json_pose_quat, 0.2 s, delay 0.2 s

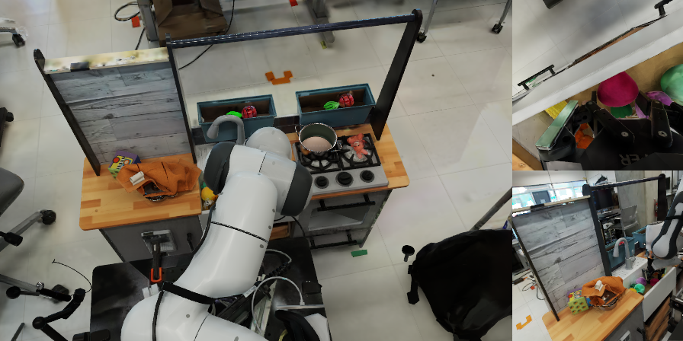R 591 -162 -56, 5 0 -100, 42 91 2, 66. Camera -139 -80 1271, 53 -6 -84, -12 -99 0
{"arm": {"position": [0.591, -0.162, -0.056], "rotation": [0.022, 0.217, 0.976, 0.005], "gripper": 0.066}}

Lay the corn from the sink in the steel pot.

{"arm": {"position": [0.592, -0.166, 0.007], "rotation": [0.016, 0.192, 0.981, -0.004]}}
